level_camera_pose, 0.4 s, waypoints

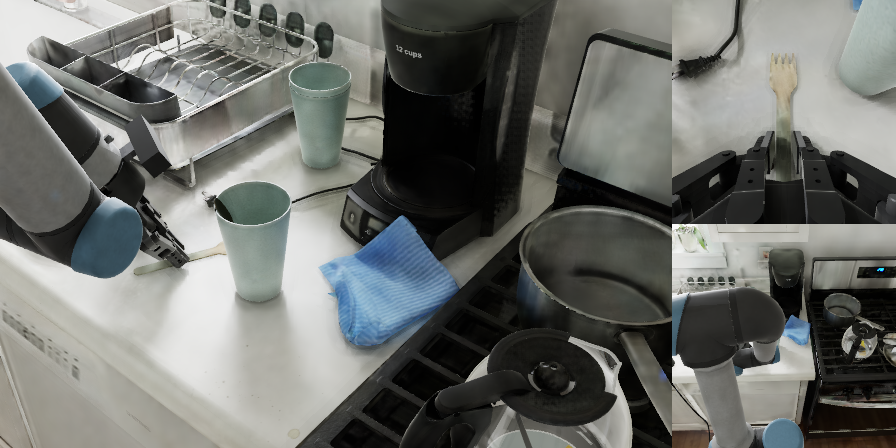R -208 662 811, 43 88 18, 40 -1 -92, 18. Camera 684, 0 61 79, 100 0 0
R448665453543588518540499408018

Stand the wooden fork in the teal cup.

R448665453544588519541499409000
